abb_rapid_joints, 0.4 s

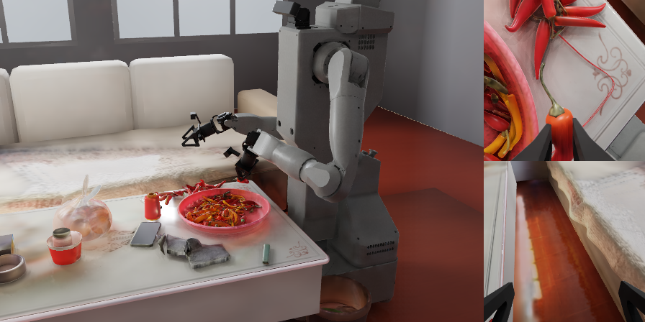R joints 26 -7 -15 125 -16 -36 -8, 458 -390 184, 88 -24 -42, -26 -96 0, 89. L joints 23 34 -72 -122 89 53 -54, 293 -88 93, 14 -42 -90, -72 -67 20, 17. Camera 969 1758 886, -32 -88 -34, -94 34 0
T_ROB_R: MoveAbsJ [25.5,-6.7,-14.8,125.1,-15.8,-35.6,-8.1], vmax, fine, tool0;
T_ROB_R: g_MoveTo 89.3;
T_ROB_L: MoveAbsJ [22.7,34.0,-71.8,-121.8,89.1,53.0,-53.6], vmax, fine, tool0;
T_ROB_L: g_MoveTo 16.8;

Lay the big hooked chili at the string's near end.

T_ROB_R: g_MoveTo 89.2;
T_ROB_L: MoveAbsJ [28.5,26.9,-78.9,-114.6,90.4,51.6,-55.6], vmax, fine, tool0;
T_ROB_L: g_MoveTo 12.2;
